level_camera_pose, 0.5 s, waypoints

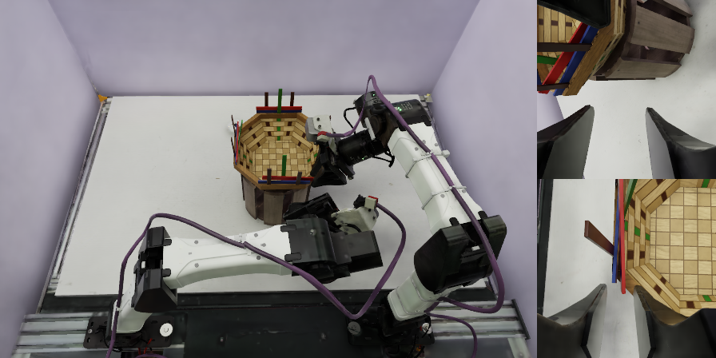R 106 667 443, -81 58 -5, -5 1 100, 22. L 75 677 354, 6 49 87, 54 71 -44, 44. Camera 927, 1 84 55, 100 -1 0
R527667361419558495495501600022 L519669339506549587554571456044

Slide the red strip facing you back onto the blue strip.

R527667361419558495495501600016 L519669339506549587555571456044
